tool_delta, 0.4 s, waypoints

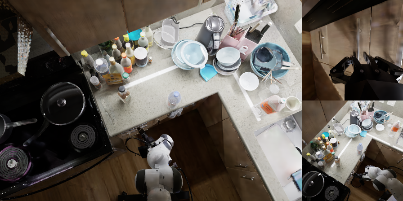R -75 1661 169, -56 48 67, -20 -87 46, 35. Camera 1464, 1 97 23, 100 -1 0

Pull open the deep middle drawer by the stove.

R500495517504500502495
